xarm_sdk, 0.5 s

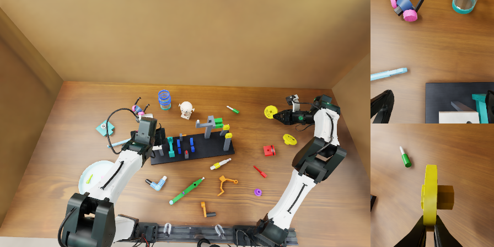R 510 -392 95, 44 60 -67, 39 -80 -46, 9. L 382 205 130, 64 8 -76, 14 -99 1, 92. Camera 12 40 895, 49 1 -87, 3 -100 0
right.set_servo_cartesian([510.4, -392.2, 94.7, -145.6, -35.9, 4.3])
right.set_gripper_position(84)
left.set_servo_cartesian([382.4, 205.1, 130.0, 179.1, -40.5, 8.9])
left.set_gripper_position(823)

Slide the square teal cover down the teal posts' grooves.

right.set_servo_cartesian([516.8, -425.7, 67.7, -133.0, -29.4, -15.0])
right.set_gripper_position(0)
left.set_servo_cartesian([408.4, 271.9, 130.2, 179.5, -43.5, 26.0])
left.set_gripper_position(828)
